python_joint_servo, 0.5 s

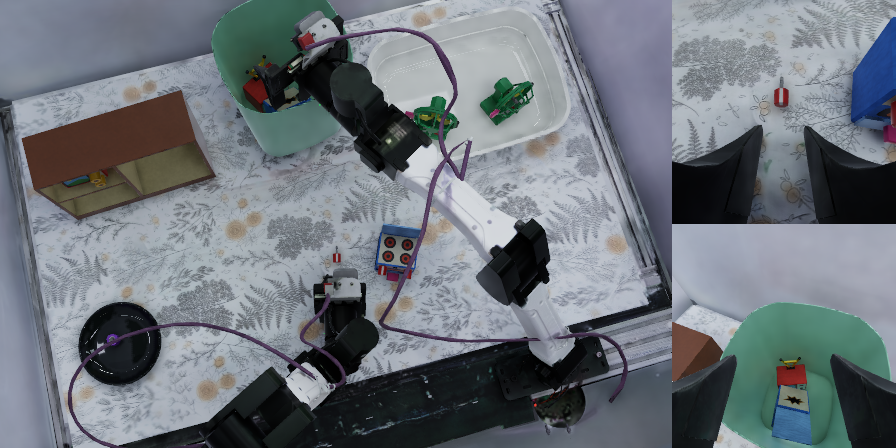R joints 30 129 129 -6 4 4, 586 25 333, 90 43 -10, 43 -90 -5, 91. L joints -64 104 29 46 -45 -22, 262 26 32, 91 -23 -35, -25 -97 0, 38. Camera 57 88 1387, 22 -6 -97, -27 -96 0
right.servo_j([0.527, 2.256, 2.254, -0.100, 0.072, 0.072])
right.gripper.move(0.091)
left.servo_j([-1.120, 1.819, 0.504, 0.795, -0.786, -0.383])
left.gripper.move(0.038)

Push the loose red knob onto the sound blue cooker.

right.gripper.move(0.092)
left.servo_j([-1.077, 1.856, 0.522, 0.848, -0.741, -0.349])
left.gripper.move(0.037)
